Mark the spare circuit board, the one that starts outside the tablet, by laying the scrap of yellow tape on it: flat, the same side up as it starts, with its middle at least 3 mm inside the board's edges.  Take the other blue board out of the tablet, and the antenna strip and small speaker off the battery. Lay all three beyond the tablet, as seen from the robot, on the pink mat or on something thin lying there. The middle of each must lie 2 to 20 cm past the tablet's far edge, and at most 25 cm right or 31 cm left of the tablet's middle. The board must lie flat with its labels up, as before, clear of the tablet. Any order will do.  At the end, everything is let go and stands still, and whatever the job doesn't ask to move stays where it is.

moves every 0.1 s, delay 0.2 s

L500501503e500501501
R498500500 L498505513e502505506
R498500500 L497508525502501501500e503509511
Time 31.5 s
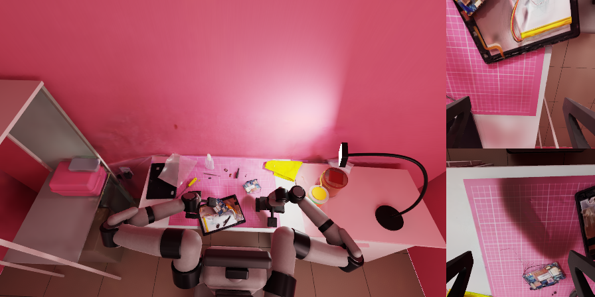C555 R558788357498600503400498505089e616733293 L466789358497600499499499400089e412701307

L496512536503502501500e506513517
L499515542503503500500e508517521
L498517548503502500500e511521524
L499518552503501500500e514523527
L501519553e517525528
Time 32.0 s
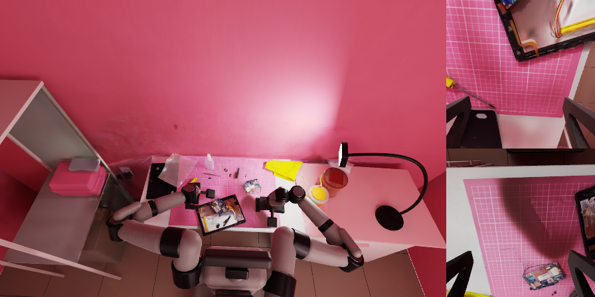C555 R558788357498600503400498505089e616733293 L464792374496600504499504400089e415705314

L503519552501501499500e520526528
L505520549e522525527
L506521542500500499500e524525526
L508521537499499498500e525524523
L509521530497499498500e525522521
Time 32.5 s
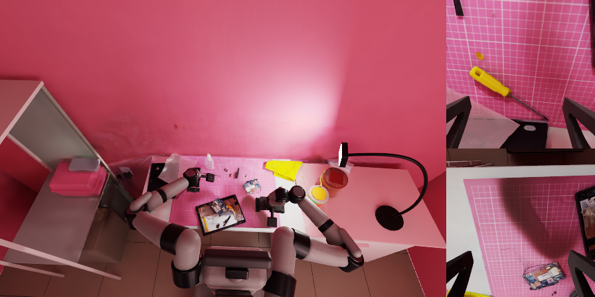C555 R558788357498600503400498505089e616733293 L462801401496600507500507400089e424716326

L509521523496499498500e525519518
L510521516496500497500e522516515
L509518511497500498500e519513511
L507514506497500499500e514510508
L506510503e510507505
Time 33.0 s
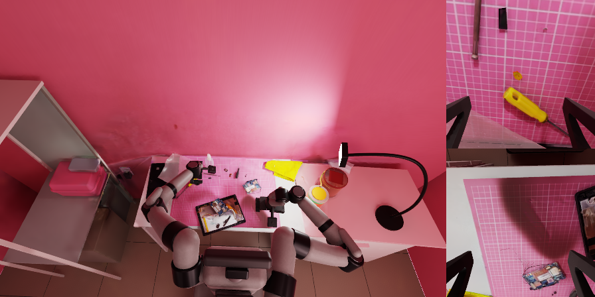C555 R558788357498600503400498505089e616733293 L464809414499600503504503400089e435725335

L505505501e505503503
L502503500
L502503499
L501502500
L502502500
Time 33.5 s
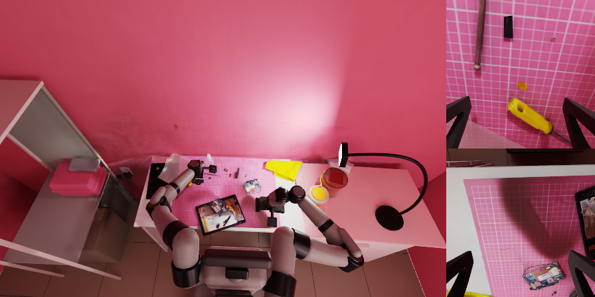C555 R558788357498600503400498505089e616733293 L466812415500600501504501400089e438727337

L502502500
L501502500
hold
hold
hold
hold
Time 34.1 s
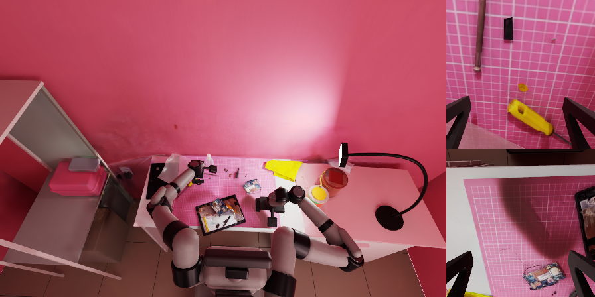C555 R558788357498600503400498505089e616733293 L466812416500600501504501400089e438727337

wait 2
L500504499500500499460
L501507498500500499460
L500509498500500500460
L500507499500500500475
L501505500501500500491
L501504501
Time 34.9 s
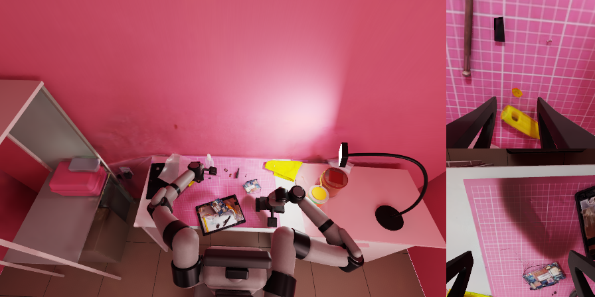C555 R558788357498600503400498505089e616733293 L466815414500600499503499400035e439729336

L500505502
L500505502
L500503502
L500500503
L500499503
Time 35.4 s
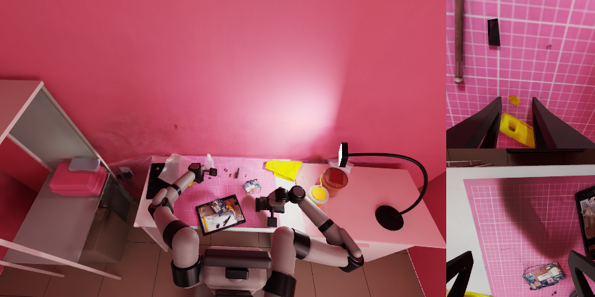C555 R558788357498600503400498505089e616733293 L466818413500600499503499400029e439730337

L500499503
L500499503
L500499503
L500499502
hold
hold
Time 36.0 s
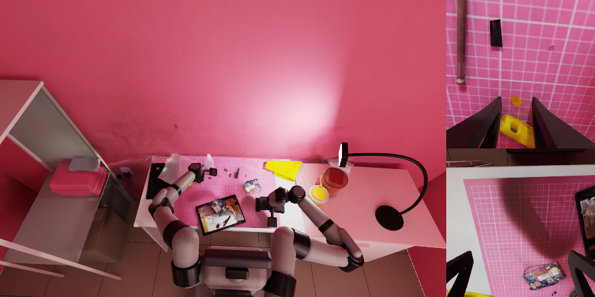C555 R558788357498600503400498505089e616733293 L466818414500600500503500400029e439730337

L500500500500500500491
L500501500500500500491
L500502500
L500503500
L501503500
L501503499
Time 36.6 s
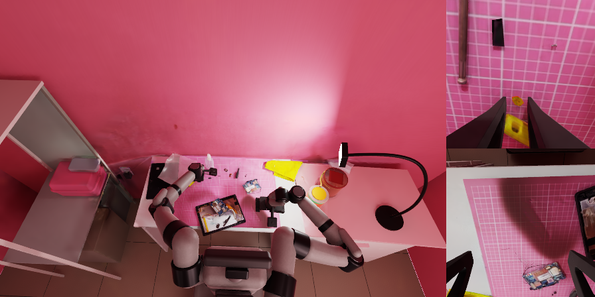C555 R558788357498600503400498505089e616733293 L466818414500600500503500400020e440730337

hold
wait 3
L500501500500500500495
L500501500500500500495
L500501499500500500495
L500501499500500500495
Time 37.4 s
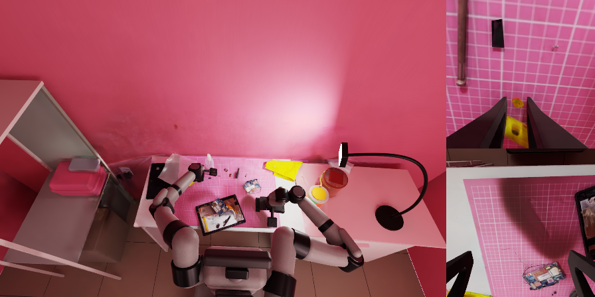C555 R558788357498600503400498505089e616733293 L466819414500600500504500400018e440731337

L500501499500500500495
L498501500500499500495
L499500499500499500495
L500500499500500500495
L499501499500500500495
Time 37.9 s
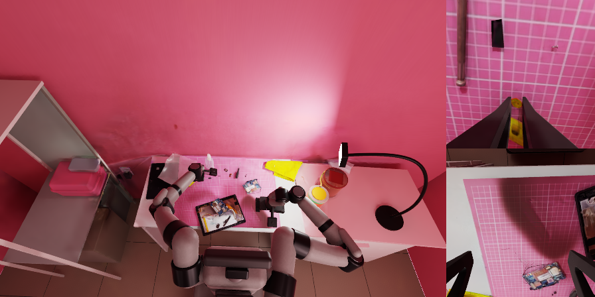C555 R558788357498600503400498505089e616733293 L466819414500600500504500400010e440731337

L498501499500500500495
L499497499500500500507
L498493499
L502485495
L504479489
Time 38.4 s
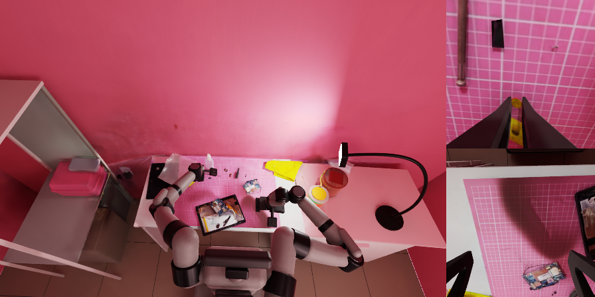C555 R558788357498600503400498505089e616733293 L467818414500600500503500400010e439730336

L503479486
L502483487
L503489486
L500493491
L499493493
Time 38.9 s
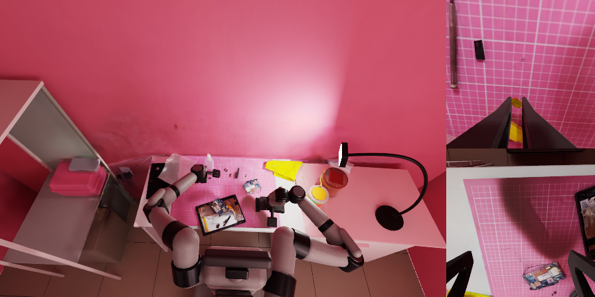C555 R558788357498600503400498505089e616733293 L472812408501600500502500400010e435727334

L499493493
L502495492
L500495495
L499495495
L498495496
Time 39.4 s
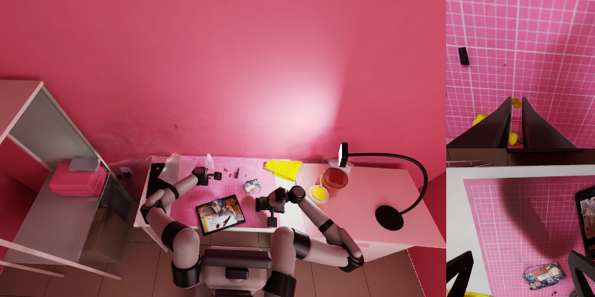C555 R558788357498600503400498505089e616733293 L474811404501600500502500400010e433726333

L499495496
L499495496
L499495496
L498496498
L496497499
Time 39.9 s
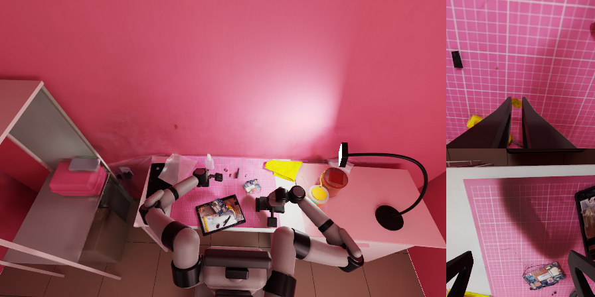C555 R558788357498600503400498505089e616733293 L475810402501600500502500400010e432725332

L496497500
L496497500
L497497500
L497497500
L498498500
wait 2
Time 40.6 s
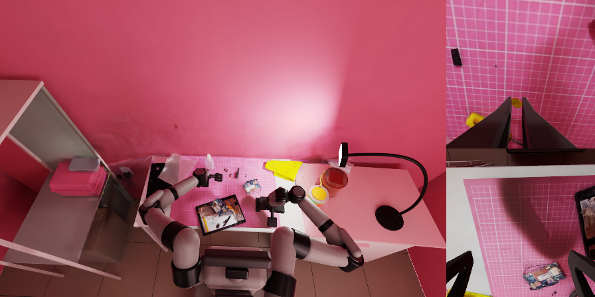C555 R558788357498600503400498505089e616733293 L474810401501600500503500400010e432725333

hold
L503500502500501500500e502501501
L513501507501505499500e507504505
L529502515502511498500e515509510
L546504520503517497500e524513514
L561504521503522496500e531516517
L568506518502525496500e537518518
L573507513501526497500e542518517
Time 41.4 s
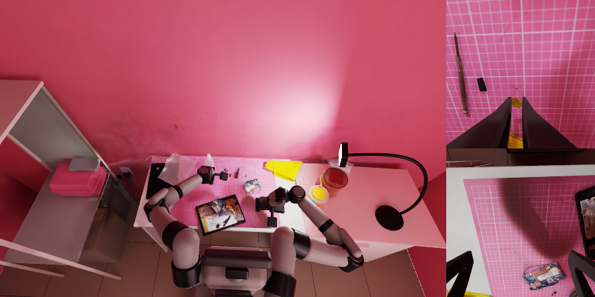C555 R558788357498600503400498505089e616733293 L485809408502600505486505401010e438727336

L576506506500528498500e546517516
L578505499499529499500e549514514
L574504493499529501500e550511511
L569503488499528502500e548508508
L562502483498526503500e545505505
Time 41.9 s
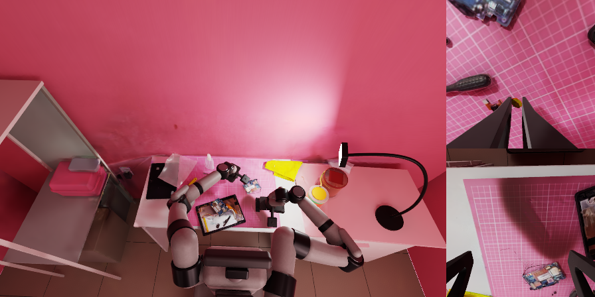C555 R558788357498600503400498505089e616733293 L519811412506600505441508419010e458734342

L552501482498523503500e541502503
L542501482498519503500e534501501
L531501485498514503500e526501500
L519502489498508502500e516501499
L508502493498503501500e507501499
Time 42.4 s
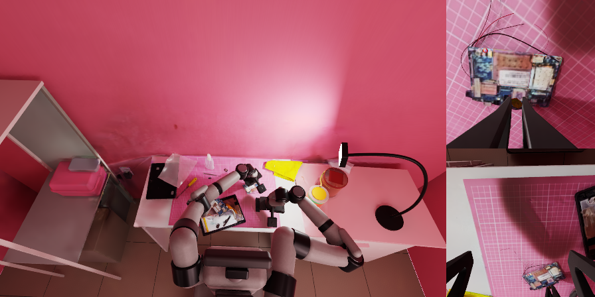C555 R558788357498600503400498505089e616733293 L543812405502600502414503449010e477735344

L501503497
L499503498
L501502497
L502502497
L502502497
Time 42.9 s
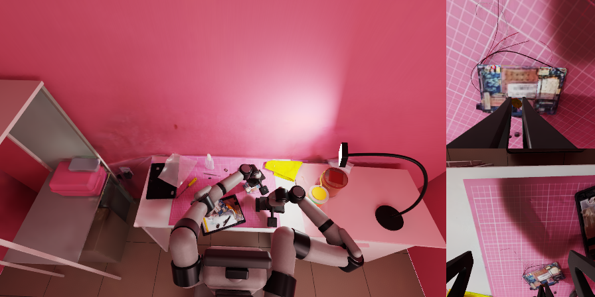C555 R558788357498600503400498505089e616733293 L546812403500600501412501452010e481735344

L502501498
hold
hold
hold
hold
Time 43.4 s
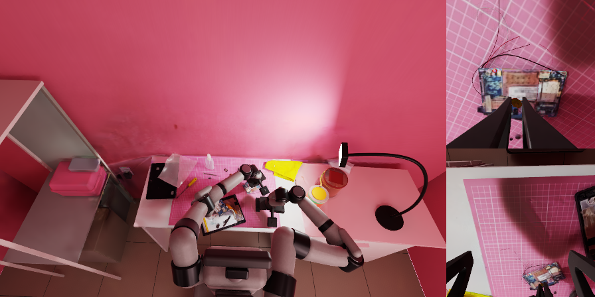C555 R558788357498600503400498505089e616733293 L547812402500600500412500453010e481735344

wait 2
L500504500
L500507500
L501508499
L503505500
L503504501
L503504501
L502505500
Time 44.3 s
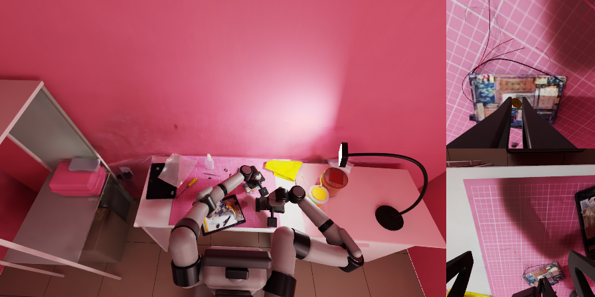C555 R558788357498600503400498505089e616733293 L546815402499600500412499453010e483736343

L502505500
L502503501
L502501501
L502500501
hold
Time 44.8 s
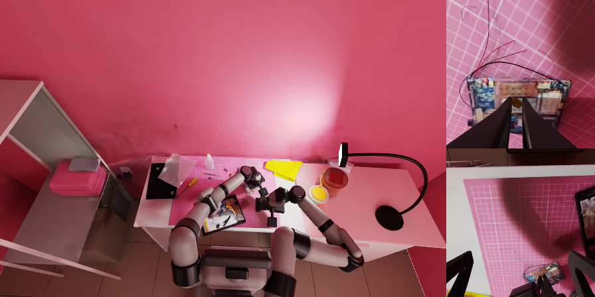C555 R558788357498600503400498505089e616733293 L546817402499600500412499453010e484736343

hold
hold
hold
hold
L500500500501500500514
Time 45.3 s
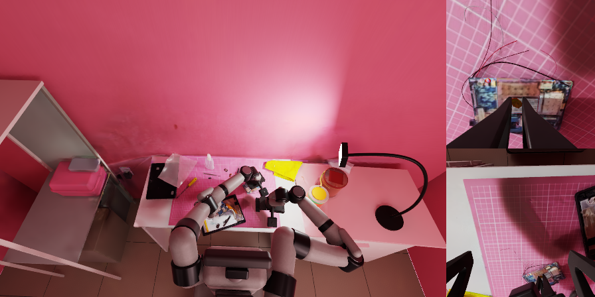C555 R558788357498600503400498505089e616733293 L546817402500600500412500453010e484736343

L500500500500500499512
L499498499500500500507
L500494500
L501480500
L497468501
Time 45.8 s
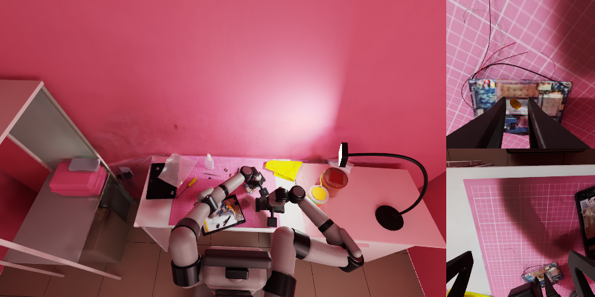C555 R558788357498600503400498505089e616733293 L547817402501600500411501454021e484736343

L495476504
L494490505
L495499501
L495501500
L496501500
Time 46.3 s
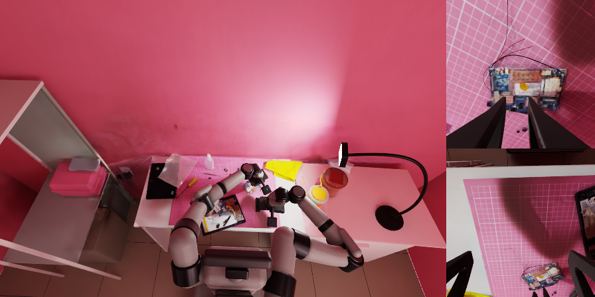C555 R558788357498600503400498505089e616733293 L549807402502600501411502454021e480734344

L497500500
L497500500
L498500500
hold
hold
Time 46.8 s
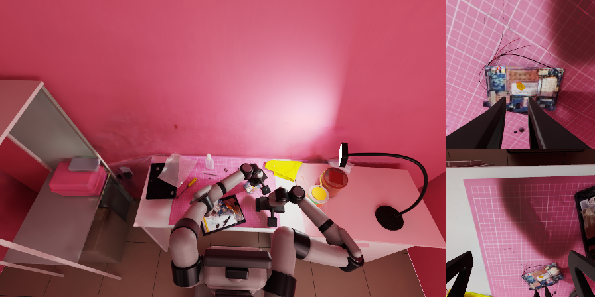C555 R558788357498600503400498505089e616733293 L548808402501600501411501454021e480734344

hold
L498498501502503500500e496499500
L494496503506510500500e488497501
L487494503511518501500e476494501
L481491498514527502500e466489500
L474495484512533503500e458485498
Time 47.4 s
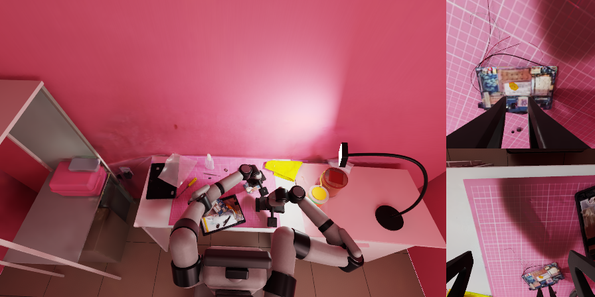C555 R558788357498600503400498505089e616733293 L546808401500600505408502462021e476734344

L464501467508536504500e453480495
L455507450502537505500e450476491
L449508437496535506500e452474488
L447506431492531505500e457473485
L451502432490525503500e463474485
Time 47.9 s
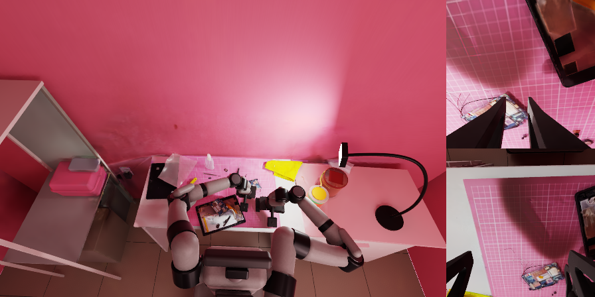C555 R558788357498600503400498505089e616733293 L531810383503599515403499524021e455726343

L459499445490518503500e472479486
L474497468494510502500e484486491
L491496490498504500500e493493496
L499497500
L501498502
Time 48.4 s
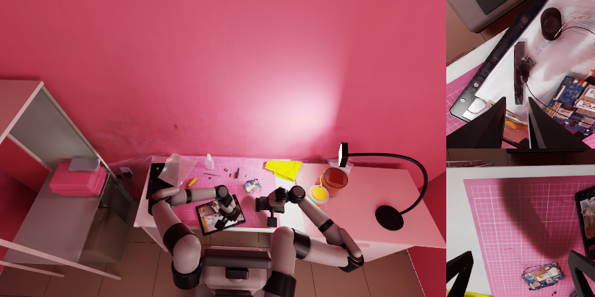C555 R558788357498600503400498505089e616733293 L510812356499600500417500555021e441717337

L501498501
L501498501
L501498501
L501498501
hold
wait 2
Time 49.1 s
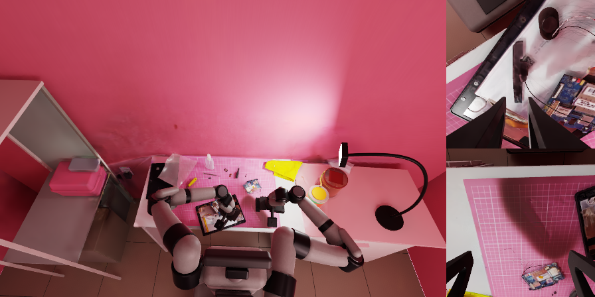C555 R558788357498600503400498505089e616733293 L510811356500600500417500556021e440716337

hold
L500505499500500500511
L500509499500500500511
L500510498500499500506
L501508496
L501508497
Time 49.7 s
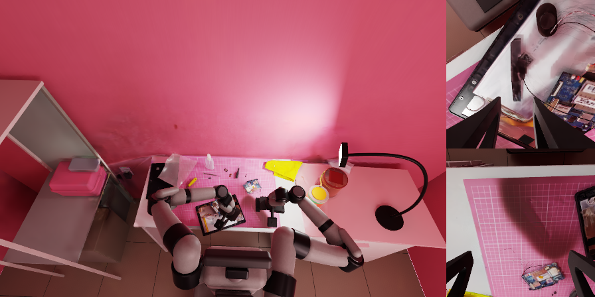C555 R558788357498600503400498505089e616733293 L510812356500600501417500557031e440717337

L501509497
L500509498
L500508498
L500507498
L501506498
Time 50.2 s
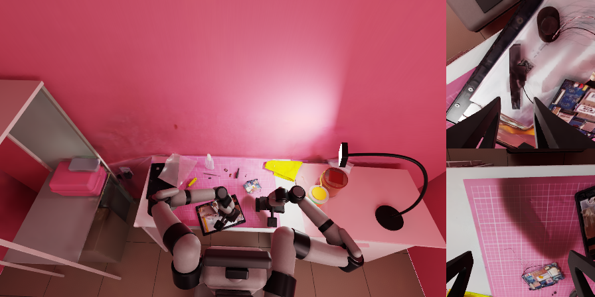C555 R558788357498600503400498505089e616733293 L509814356500600501417500556031e440718337

L501506498
L502506498
L502505498
L502504498
L502504498
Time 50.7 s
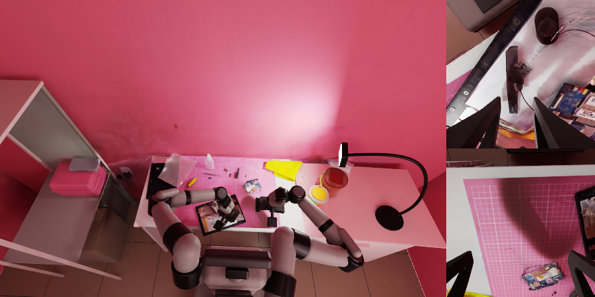C555 R558788357498600503400498505089e616733293 L509815356500600501417500556031e440719337

L502504498
L502503497
L502502497
hold
hold
hold
